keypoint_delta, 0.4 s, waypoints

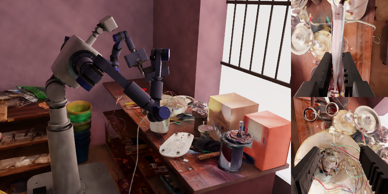R 80 503 1674, 13 75 65, 95 -29 14, 39. L -22 494 1873, 41 88 -23, -86 30 -41, 10. Camera 849, 0 34 94, 100 0 0

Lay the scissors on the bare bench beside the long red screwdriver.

R554504395532481524534495482 L447547613535483495511492498
